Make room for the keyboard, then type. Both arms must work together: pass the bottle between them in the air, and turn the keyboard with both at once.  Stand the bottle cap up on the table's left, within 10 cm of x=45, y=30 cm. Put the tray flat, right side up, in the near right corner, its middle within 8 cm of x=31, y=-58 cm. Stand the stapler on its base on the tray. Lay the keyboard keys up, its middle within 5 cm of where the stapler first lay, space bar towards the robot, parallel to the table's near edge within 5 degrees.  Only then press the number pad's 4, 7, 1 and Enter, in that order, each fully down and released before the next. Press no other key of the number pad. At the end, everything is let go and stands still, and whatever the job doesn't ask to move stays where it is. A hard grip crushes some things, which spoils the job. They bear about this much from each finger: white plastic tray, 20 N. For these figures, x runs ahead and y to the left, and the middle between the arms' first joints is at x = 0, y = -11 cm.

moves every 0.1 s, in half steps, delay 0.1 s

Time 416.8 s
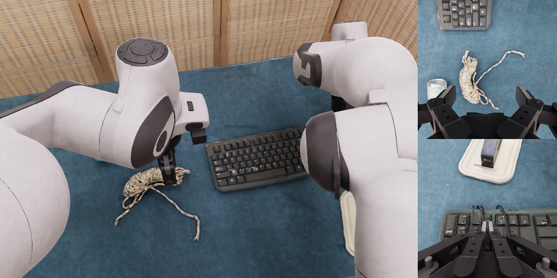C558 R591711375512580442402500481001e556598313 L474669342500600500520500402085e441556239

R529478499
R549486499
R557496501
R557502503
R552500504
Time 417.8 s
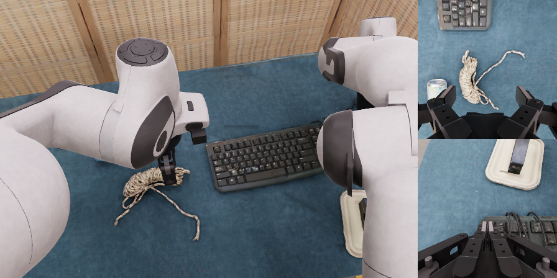C558 R607709375511580441402500481001e562600314 L474669342500600500520500402085e441556239

R502514502
R500510500
R500508502
R500506502
R500506502
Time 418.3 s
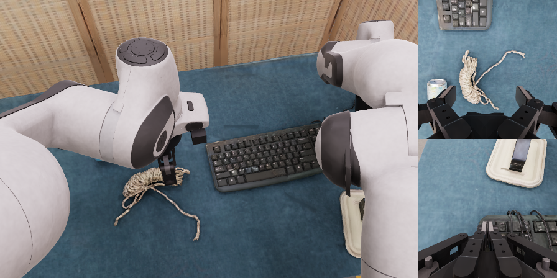C558 R607711375512580441402500481001e561599313 L474669342500600500520500402085e441556239

R500506502
R500506502
R500506502
R500506502
R500506502
R500506502
R500498502
R500488502
R498462498504500499531
R497440493508500501531
R491420484516498503540
R488416479524498504540
R485418473528500503540
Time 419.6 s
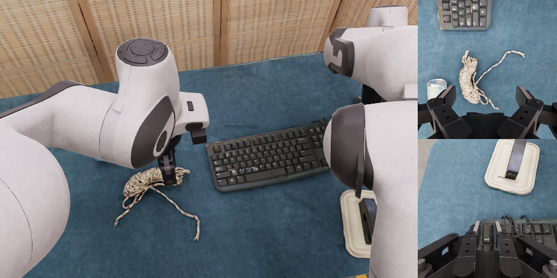C558 R606696374510587451402500481029e561587306 L474669342500600500520500402085e441556239

R485420471528500503540
R492444478520500504540
R495466485512500502540
R499492496504498499532
R498500498502498498524
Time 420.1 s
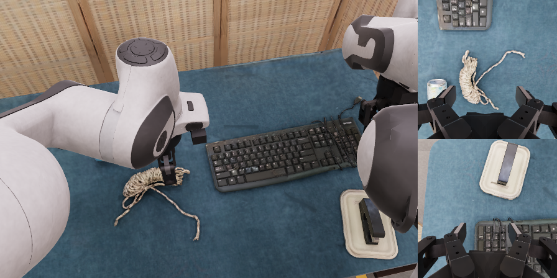C558 R603682370507594465402500481066e560570291 L474669342500600500520500402085e441556239

R498500498500500500515
R503498496500500500507
hold
hold
hold
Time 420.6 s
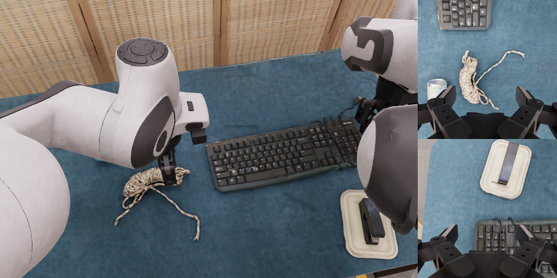C558 R603682370507594466402501481085e560569291 L474669342500600500520500402085e441556239

hold
hold
hold
hold
hold
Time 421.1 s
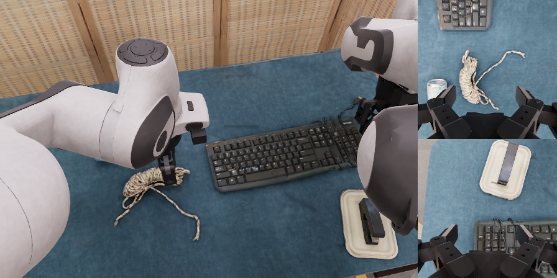C558 R603682370507594466402501481085e560569290 L474669342500600500520500402085e441556239

hold
hold
hold
hold
hold
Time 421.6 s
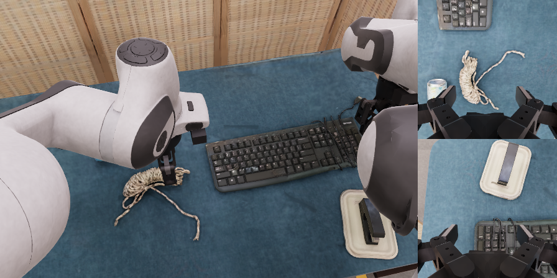C558 R603682370507594466402501481085e560569290 L474669342500600500520500402085e441556239

done
